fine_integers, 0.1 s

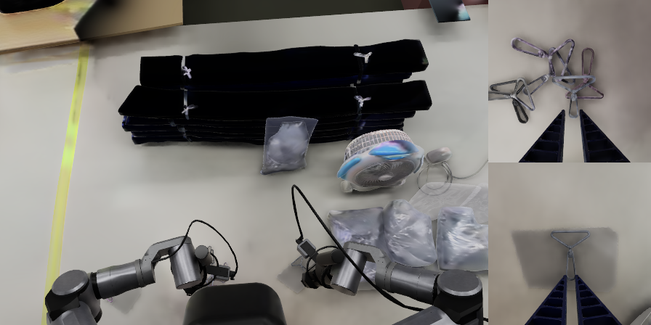R 263 -252 23, 18 26 -95, 56 -82 -12, 13. L 276 103 17, -1 -6 -100, -99 16 0, 21. Camera 50 -44 1299, 44 -2 -90, -8 -100 -1
26279,-25214,2338,-27991,-8338,-3706,1258,27648,10256,1724,20046,-23620,635,2097

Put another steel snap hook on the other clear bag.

26281,-25217,1853,-27988,-8338,-3703,0,27529,10256,1214,20025,-23594,625,2115
